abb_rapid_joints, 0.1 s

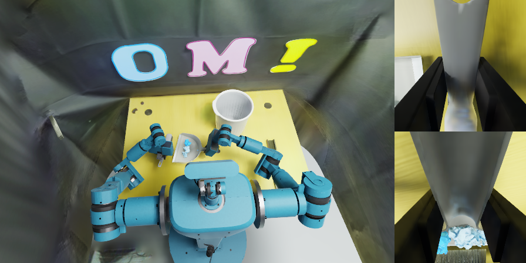R joints 145 -96 25 83 50 -90 -2, 440 -21 65, 8 33 -94, -97 24 1, 25. L joints -121 -86 144 -113 -38 127 121, 400 247 85, -7 3 -100, 22 98 1, 19. Camera -198 39 1359, 51 -1 -86, -5 -100 -2
T_ROB_R: MoveAbsJ [144.6,-96.0,25.5,83.5,50.0,-90.0,-1.8], vmax, fine, tool0;
T_ROB_R: g_MoveTo 25.1;
T_ROB_L: MoveAbsJ [-121.3,-85.8,144.0,-112.6,-37.8,127.1,121.3], vmax, fine, tool0;
T_ROB_L: g_MoveTo 19.5;

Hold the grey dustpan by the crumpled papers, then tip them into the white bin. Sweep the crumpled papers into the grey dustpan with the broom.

T_ROB_R: MoveAbsJ [144.6,-95.8,25.9,84.9,49.3,-90.3,-0.4], vmax, fine, tool0;
T_ROB_R: g_MoveTo 0.0;
T_ROB_L: MoveAbsJ [-120.1,-85.3,144.6,-111.8,-36.3,125.2,122.2], vmax, fine, tool0;
T_ROB_L: g_MoveTo 0.0;
